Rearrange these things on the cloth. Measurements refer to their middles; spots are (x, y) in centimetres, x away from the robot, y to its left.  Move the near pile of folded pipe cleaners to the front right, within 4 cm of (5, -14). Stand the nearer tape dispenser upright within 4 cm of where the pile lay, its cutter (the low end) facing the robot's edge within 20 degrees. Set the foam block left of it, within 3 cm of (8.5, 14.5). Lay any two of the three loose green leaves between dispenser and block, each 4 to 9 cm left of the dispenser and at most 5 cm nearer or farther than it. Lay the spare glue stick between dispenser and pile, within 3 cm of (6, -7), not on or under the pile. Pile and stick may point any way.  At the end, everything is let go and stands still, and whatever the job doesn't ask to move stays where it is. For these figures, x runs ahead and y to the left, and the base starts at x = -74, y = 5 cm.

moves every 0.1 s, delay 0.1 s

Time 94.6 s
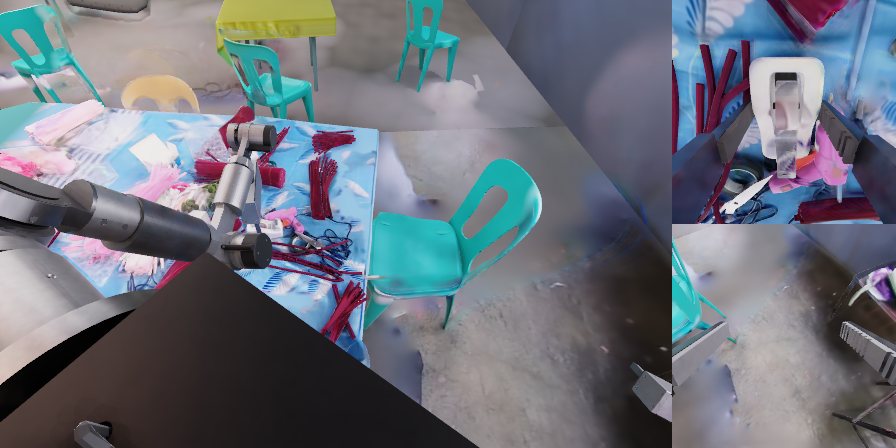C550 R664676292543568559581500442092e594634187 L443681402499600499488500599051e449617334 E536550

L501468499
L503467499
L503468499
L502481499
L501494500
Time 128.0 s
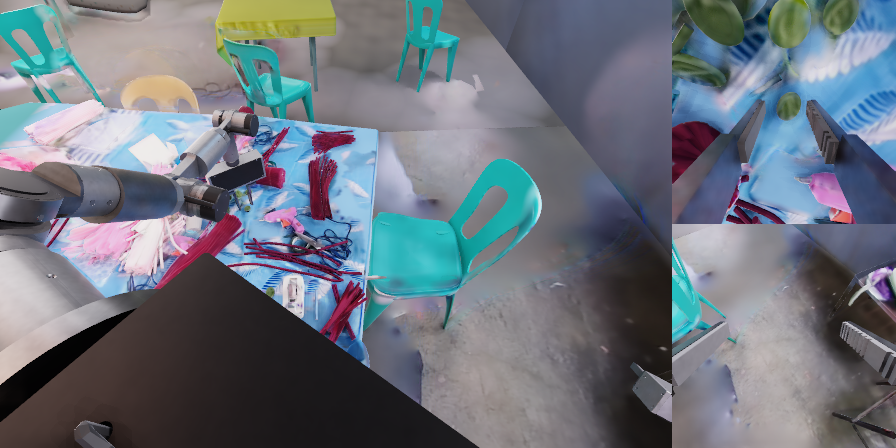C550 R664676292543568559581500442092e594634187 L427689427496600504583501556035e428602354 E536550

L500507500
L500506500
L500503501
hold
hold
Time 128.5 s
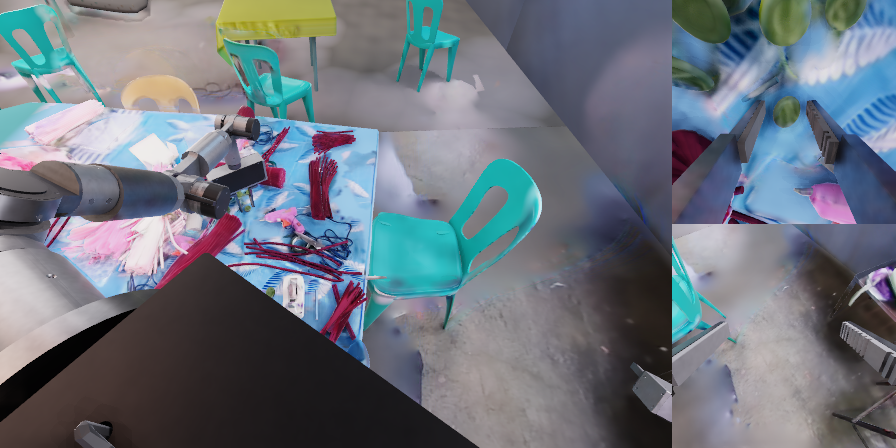C550 R664676292543568559581500442092e594634187 L428690428496600504583501555035e428601355 E536550

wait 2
L500499500500500500494
L500499500500500500494
L500500500500500500488
L500500500500500500488
L500499500500500500488
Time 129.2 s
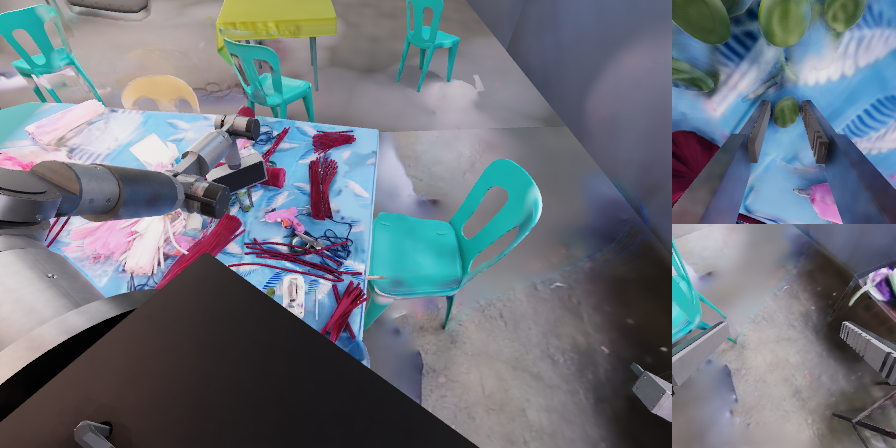C550 R664676292543568559581500442092e594634187 L428690428496600505583500555022e428601355 E536550

L500499500500500500488
L500500500500500500489
L500500500500500500494
L500500499500500500494
L501490499500500500494
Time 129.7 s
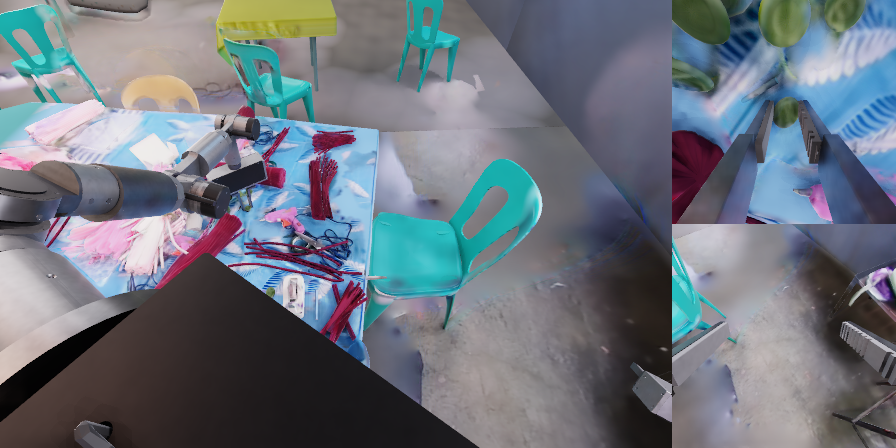C550 R664676292543568559581500442092e594634187 L428690428496600505583500555021e428601355 E536550

L501480499500500500504
L504470496
L507465494
L505480495
L502495498
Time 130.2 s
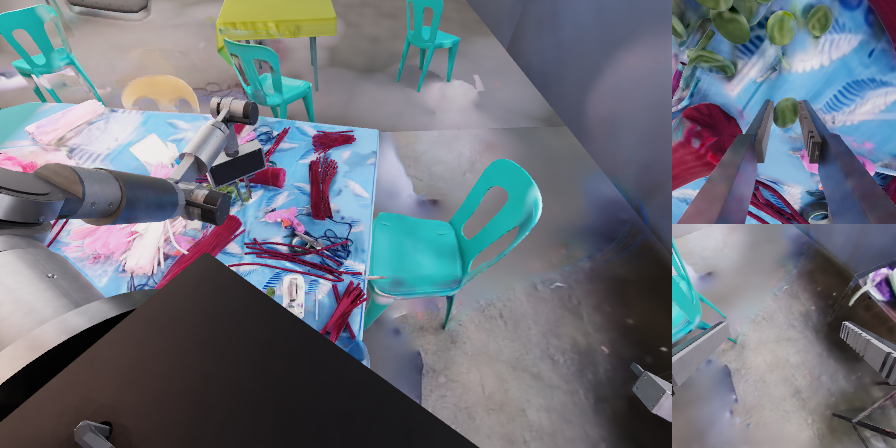C550 R664676292543568559581500442092e594634187 L430677427497600505583500555021e428605352 E536550

hold
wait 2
L507494490
L515487480
L522483466499503500500
L527480456499505500500
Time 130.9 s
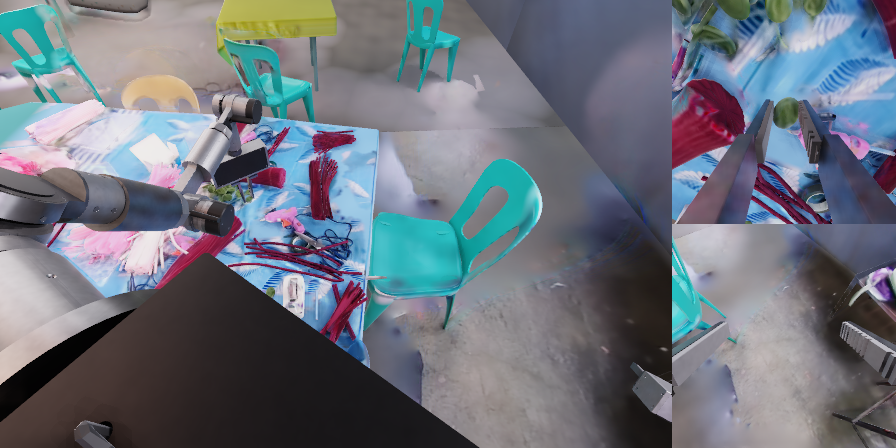C550 R664676292543568559581500442092e594634187 L436672419497600505584500554021e431611346 E536550

L525486446499509500500
L523490439499512500500
L518495435499514500500
L514499436499515500500
L513501433498516500500
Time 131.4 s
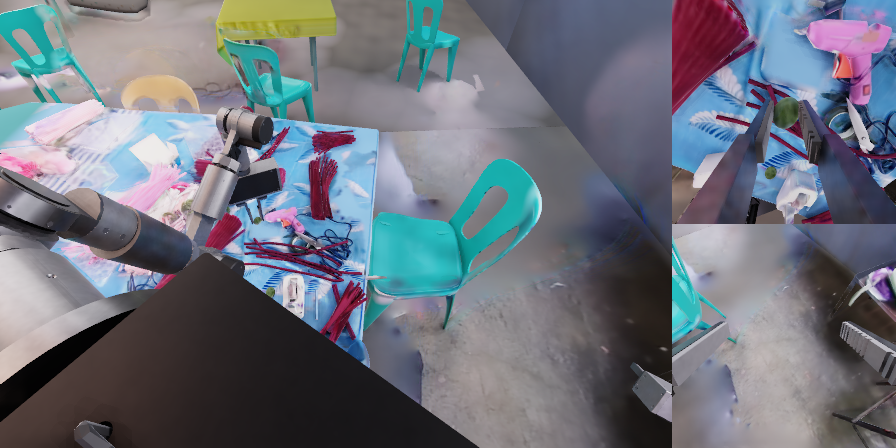C550 R664676292543568559581500442092e594634187 L447667387498600505594500534021e435625327 E536550

L513500435498516500500
L513499433498515500500
L513500433499514500500
L513509436499511500500
L512517439499508500500
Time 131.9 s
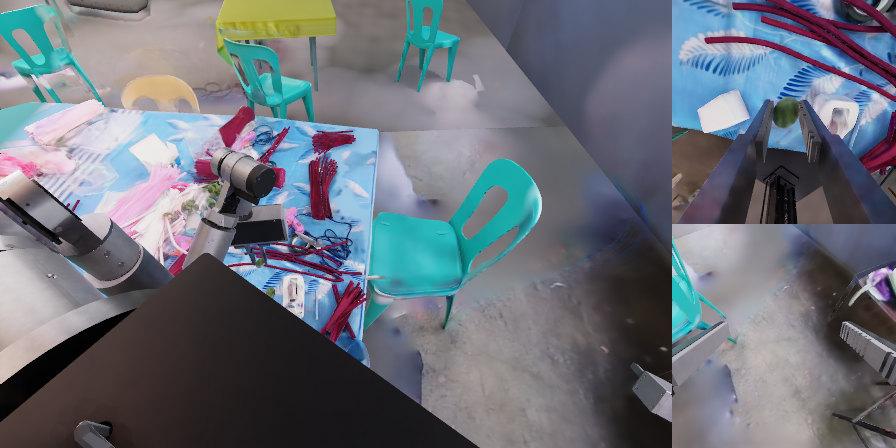C550 R664676292543568559581500442092e594634187 L455667353499600503600501507021e434634304 E536550

L506533464499503500500
L502549484
L499543494
L498531497
L499519499e498499488
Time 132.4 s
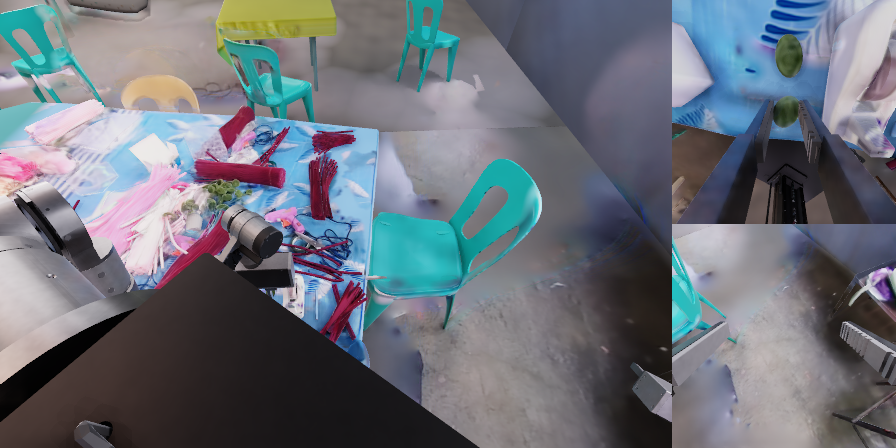C550 R664676292543568559581500442092e594634187 L457687342499600502600501504021e428637285 E536550

L500512499e500499492
L501506500
hold
hold
hold
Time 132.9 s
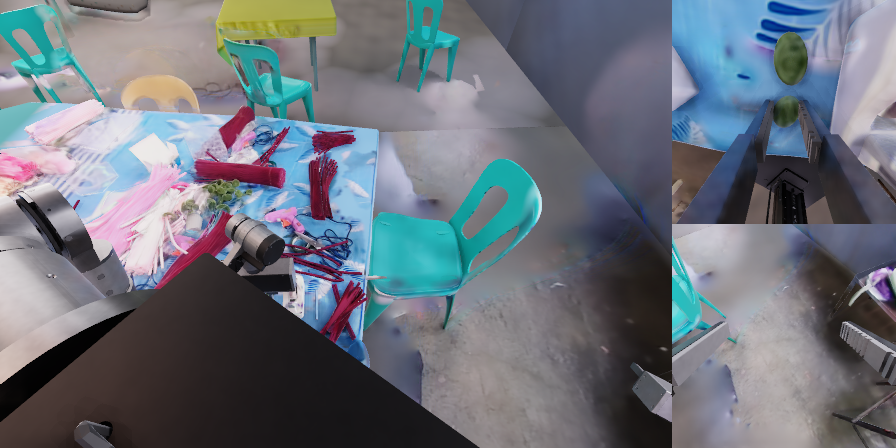C550 R664676292543568559581500442092e594634187 L457690342498600502600501504021e427637283 E536550

L500499500500500500514
L499499500500500500514
L500500500500500500508
hold
hold
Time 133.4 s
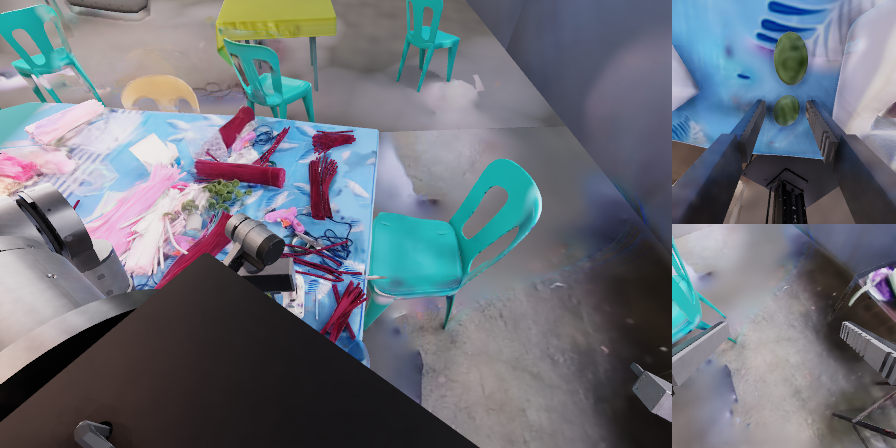C550 R664676292543568559581500442092e594634187 L457690342499600502600501504034e428637284 E536550

hold
L499489500
L500478500
L501465500501501499500
L500457500
L487455503500505500500
L475455505499509500500
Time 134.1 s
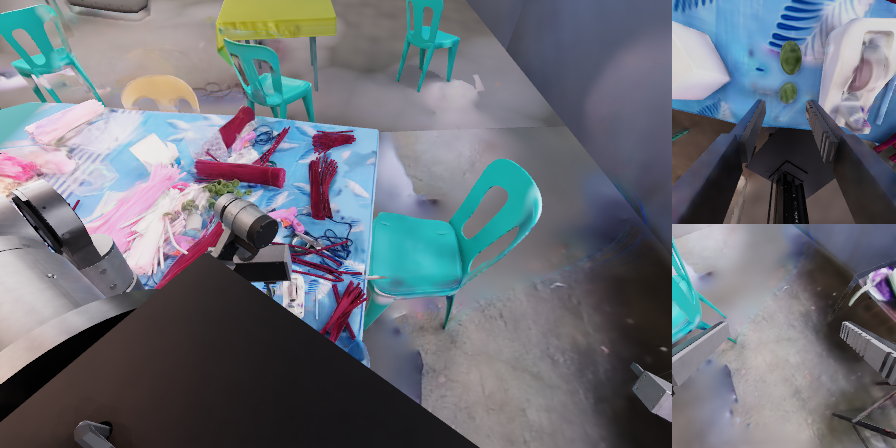C550 R664676292543568559581500442092e594634187 L455672341500600501600500500034e429637290 E536550

L459471507500511500500
L448486509500512500500
L443491508499512501500e466497509
L442491508500512500500e466495507
L447493507500509500500
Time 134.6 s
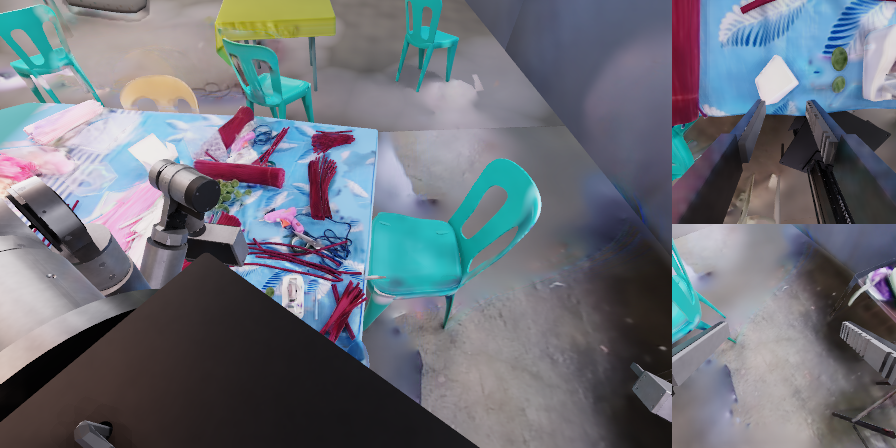C550 R664676292543568559581500442092e594634187 L428662346500600501597500478034e418635300 E536550

L454494506499508500500
L462495505500505500500
L471495504500502500500
L485497502
L496499501
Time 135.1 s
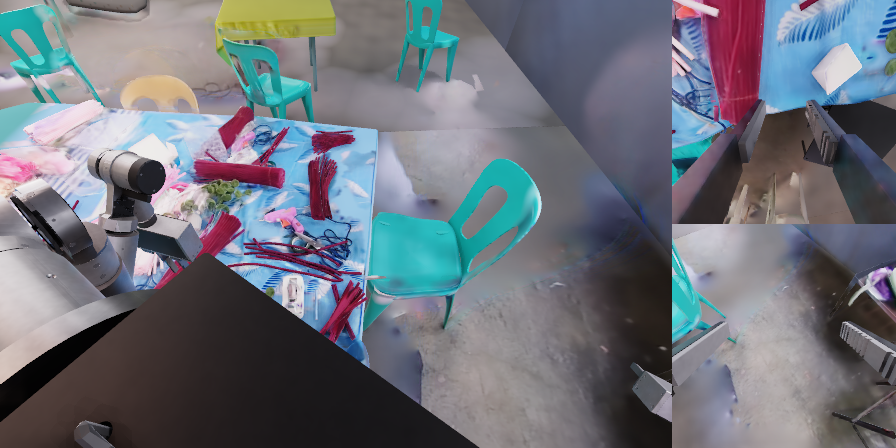C550 R664676292543568559581500442092e594634187 L411660349500600501596500470034e406633302 E536550

hold
hold
hold
hold
hold
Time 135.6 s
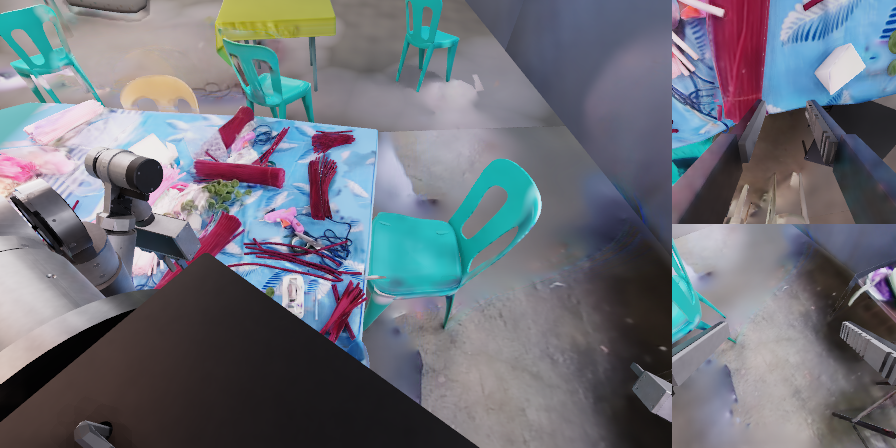C550 R664676292543568559581500442092e594634187 L411660348500600501596500470034e406632302 E536550

hold
hold
hold
hold
hold
